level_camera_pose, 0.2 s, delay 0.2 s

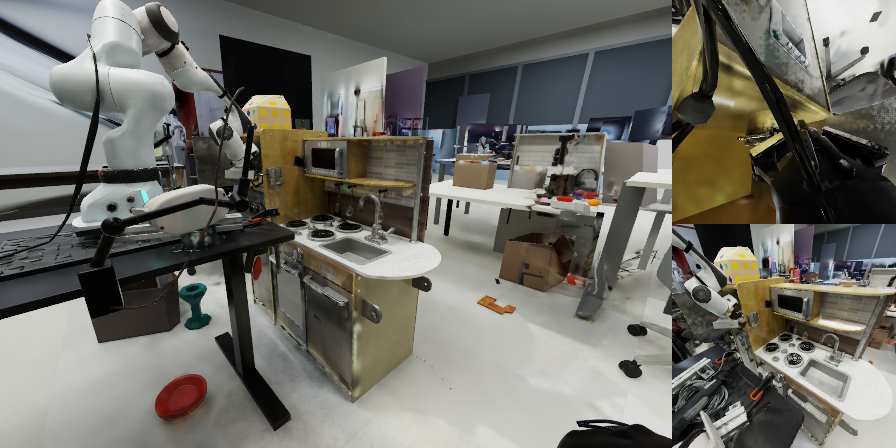R -423 184 1397, 6 64 76, -100 0 8, 0. Camera 404, 0 29 96, 100 0 0
R394546599506564576400500508000

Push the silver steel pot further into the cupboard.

R394546599505564576400500506000
